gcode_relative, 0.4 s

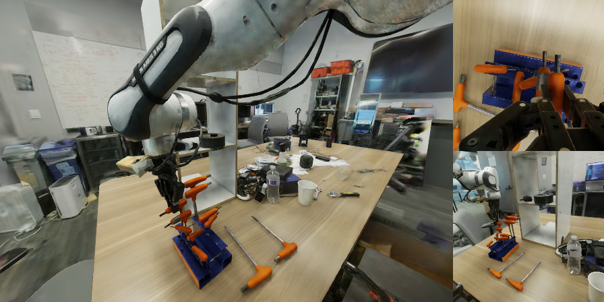R 580 271 204, -16 -3 -99, 95 25 -16, 18. Camera 159 370 501, 78 -56 -28, -58 -81 -1

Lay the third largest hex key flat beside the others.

G91 G1 X1.3 Y-1.0 Z9.5 A0.0 B0.0 C0.0 S0.0
